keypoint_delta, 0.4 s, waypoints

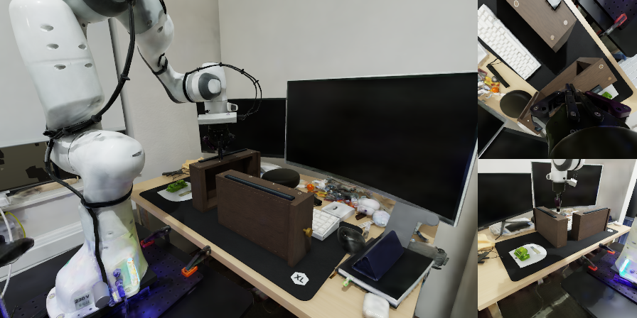R -81 268 924, 3 100 0, -100 3 0, 6. Camera 488, -1 29 96, 100 3 0

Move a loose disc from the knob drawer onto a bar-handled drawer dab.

R496501508487500501499499502
